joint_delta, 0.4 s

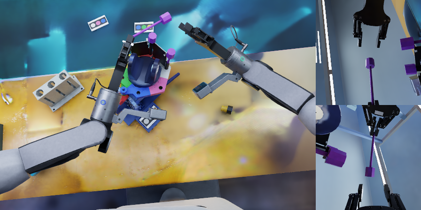R joints 44 47 -80 -73 -51 -5 -64, 502 -89 275, 46 76 46, -53 -19 83, 42. L joints -52 53 96 -115 41 50 24, 474 59 294, 88 -43 21, 31 19 -93, 5. Camera 151 -13 854, 25 3 -97, -9 -99 -6

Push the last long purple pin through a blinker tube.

R499500505499496499501501 L550462456533506499530495
